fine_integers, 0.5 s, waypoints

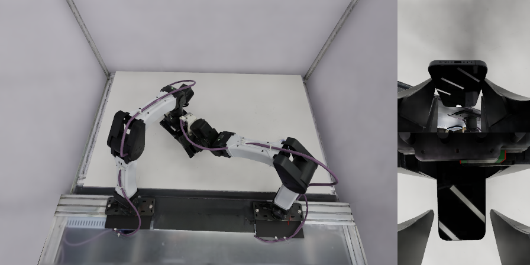R 265 52 94, 51 51 -69, 70 -71 0, 89. L 313 100 84, 1 2 -100, 71 -70 0, 72. Camera -168 14 949, 49 2 -87, 3 -100 0
26528,5154,9407,-24445,-10081,-10462,8924,31323,10039,8359,-28864,-12138,-312,7153

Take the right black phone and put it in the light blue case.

23489,719,11615,-24830,-9526,-10336,8968,33014,14807,8396,-28366,-13357,-277,5511
